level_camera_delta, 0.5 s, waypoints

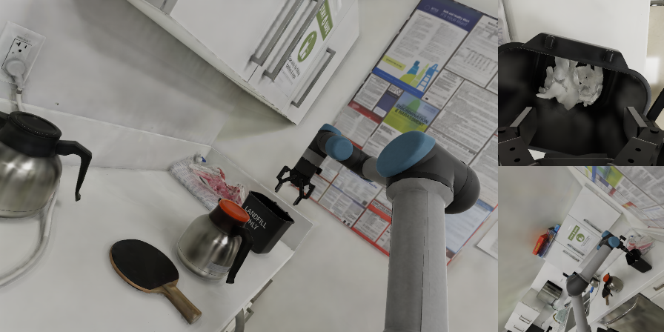R 299 205 1117, 0 100 -2, 90 -1 -43, 74. Camera 430, 11 16 98, 84 -55 0

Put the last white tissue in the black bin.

R505489499501500500501
